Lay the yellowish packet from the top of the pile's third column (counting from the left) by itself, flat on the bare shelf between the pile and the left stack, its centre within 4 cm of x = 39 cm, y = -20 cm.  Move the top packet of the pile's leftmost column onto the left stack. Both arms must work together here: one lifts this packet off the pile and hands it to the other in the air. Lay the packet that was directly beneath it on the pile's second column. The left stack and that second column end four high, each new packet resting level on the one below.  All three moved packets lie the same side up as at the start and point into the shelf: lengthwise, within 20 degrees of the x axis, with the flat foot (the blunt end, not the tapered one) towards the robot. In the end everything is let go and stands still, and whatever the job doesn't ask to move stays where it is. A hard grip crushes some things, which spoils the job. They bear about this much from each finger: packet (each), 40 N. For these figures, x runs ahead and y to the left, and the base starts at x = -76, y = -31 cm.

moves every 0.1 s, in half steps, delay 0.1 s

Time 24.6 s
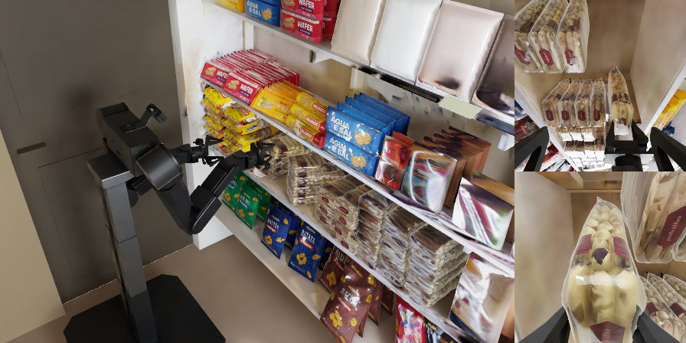C534 R516763683586501550499600500049e437797602 L459777708597500524501400499089e347803667

R465500561498498499500
R476502544e518490513 Le500500500
R471524548e515492510
R466530559
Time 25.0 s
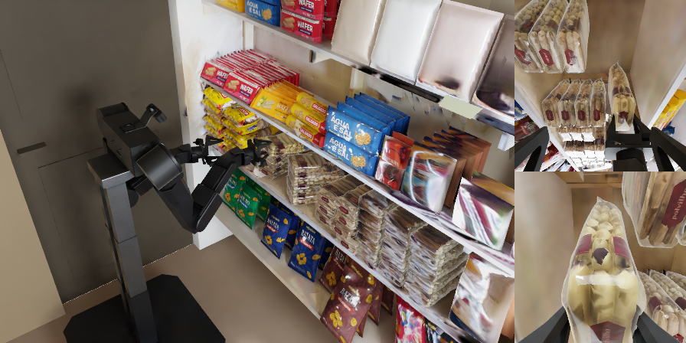C534 R511763690586500550500600501049e440795603 L459777708597500524501400499089e347803667

R478530546
R487542532495498504500e521494498
R488538524e530494489
R492534521
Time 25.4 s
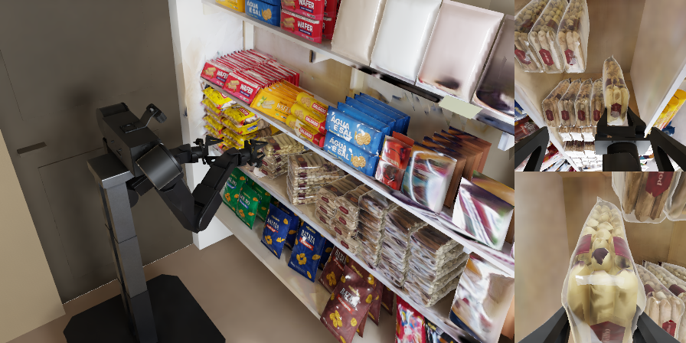C534 R507768697585499553500600502049e442795603 L459777708597500524501400499089e347803667

R503538509
R500536510
R500528507e528492491
R498526506e534490487
